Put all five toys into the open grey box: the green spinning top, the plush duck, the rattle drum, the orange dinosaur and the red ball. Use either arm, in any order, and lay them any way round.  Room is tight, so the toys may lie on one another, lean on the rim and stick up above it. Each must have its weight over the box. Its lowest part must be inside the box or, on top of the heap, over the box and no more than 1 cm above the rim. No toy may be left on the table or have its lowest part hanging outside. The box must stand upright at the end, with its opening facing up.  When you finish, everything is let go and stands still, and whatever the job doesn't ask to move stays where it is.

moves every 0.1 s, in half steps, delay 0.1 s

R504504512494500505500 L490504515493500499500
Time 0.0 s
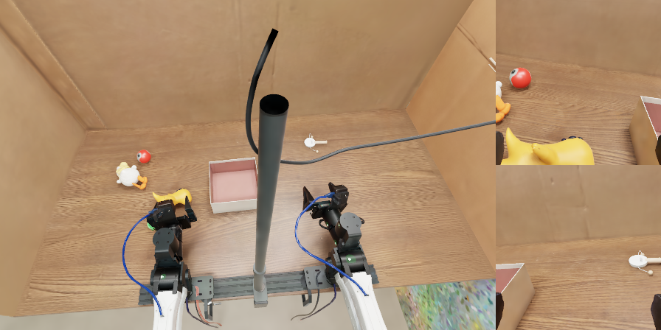C557 R548697357473507596595518525093 L430700349482513598598490519094

R508508523487502509500 L477510530486500499500
R514520552469504523494 L457518561471500497500
R518518572458506536494 L445510585464504496500
R522510593450512547491 L435506609457508496500
R521498604452516555494 L430504620455510496500
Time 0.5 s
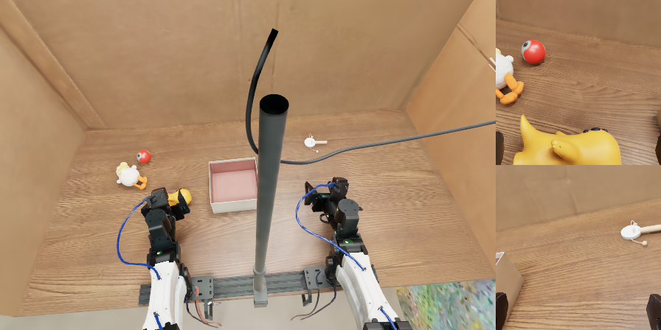C557 R552705366477527594594531514086 L420709359478536591596491527094

R523492612455524556492 L425500628458510497500
R527494617456530555494 L420494632459508499500
R528494618455536553492 L414498633457506500500
R534498620455542551494 L408498634458504502500
R535500622456550546492 L402498635459502504500
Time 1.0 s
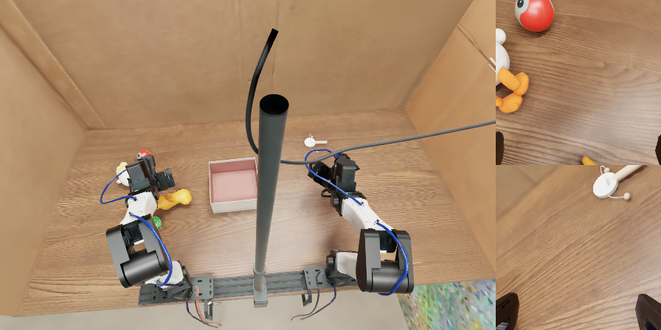C557 R557712386480555581581555482074 L406717381484570569596494528094

R541500625458556540495 L396502634457502504500
R544504626460562535492 L400502623463500506500
R547504629459566530494 L402502615466500509500
R549508628461570525492 L419498590475498509500
R548510631464572521495 L430496577482498509500
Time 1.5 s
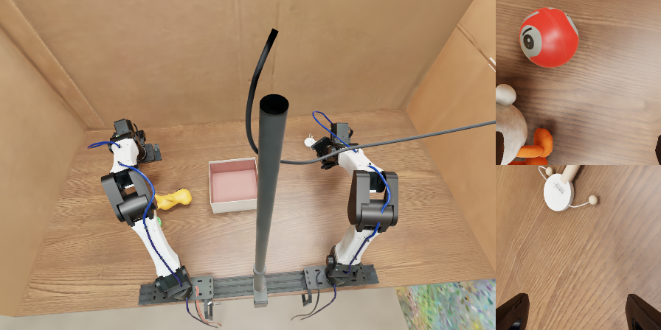C557 R564720411486582555550554432060 L389724408490593535596499528094

R547510620469572514493 L452492546493500508500
R545510612473568509495 L465488528503500510500
R539504592482558505500 L478488509504500507500
R532502578489548501500 L480486506503500505500
R523498549497534499500 L482488505503500505500
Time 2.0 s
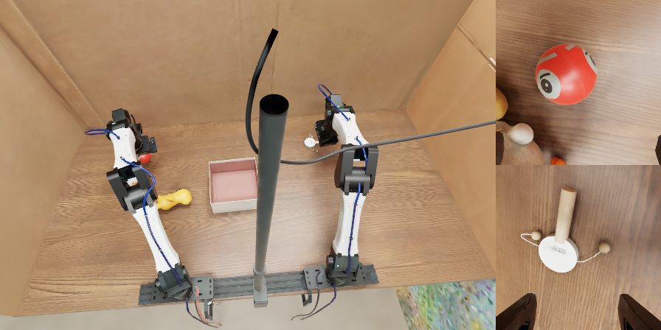C557 R571725431496594533515533407052 L384725415489595529596503528094

R517496532503520496500 L482492505
R513494516503512496500 L488498502
R510494515503508496500 L493500504
R508498511503506496500 L496500502
R509502509
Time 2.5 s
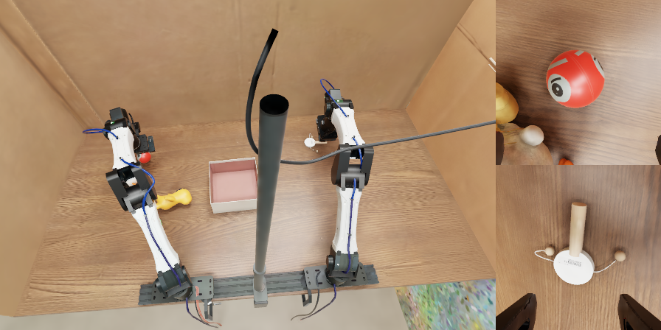C557 R573724435499595532505532406052 L382724415487595530596504528094

R507504505
R505502504
R503500505
R502498504
hold
